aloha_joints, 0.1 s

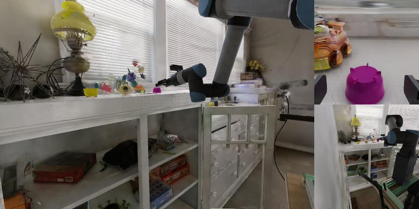R joints -216 -26 93 -231 -63 -7, 773 -253 437, 96 -13 -24, -13 -99 0, 85. Camera 193 554 421, 61 -79 -11, -79 -61 -2
[-3.766, -0.462, 1.624, -4.028, -1.096, -0.128, 1.00]

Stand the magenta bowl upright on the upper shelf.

[-3.753, -0.428, 1.569, -4.007, -1.109, -0.124, 1.00]
